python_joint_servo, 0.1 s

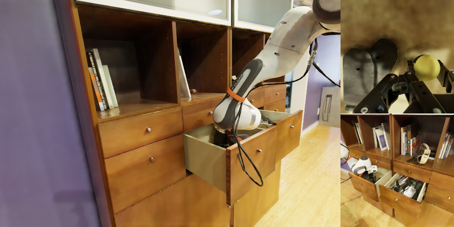R joints 4 27 10 -128 20 168 -17, 581 152 52, 19 21 -96, -20 96 17, 36. Camera -10 614 474, 90 -39 -22, -41 -91 -8
arm.servo_j([0.062, 0.468, 0.181, -2.229, 0.351, 2.927, -0.295])
arm.gripper.move(0.036)

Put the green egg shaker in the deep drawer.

arm.servo_j([0.067, 0.462, 0.177, -2.234, 0.348, 2.922, -0.292])
arm.gripper.move(0.005)
